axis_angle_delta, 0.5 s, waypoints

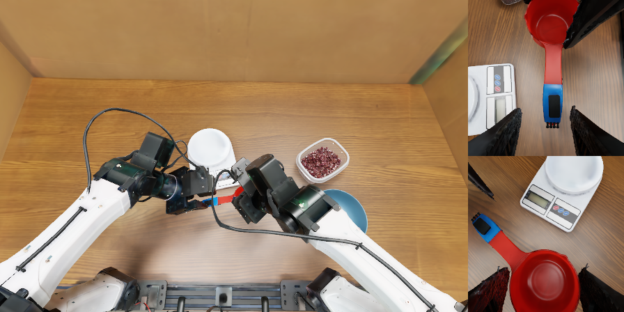R 228 -54 165, 38 37 -85, 71 -70 1, 63. L 224 56 161, 5 -62 -78, -99 -10 1, 49. Camera 13 -18 799, 46 -1 -89, 0 -100 1

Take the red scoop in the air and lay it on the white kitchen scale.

right position: 0.6 0.8 1.2; rotation: 0.91 -0.38 0.17 2.0; gripper: 5.7
left position: 0.0 5.0 8.0; rotation: -0.17 -0.60 0.79 10.1; gripper: 9.0
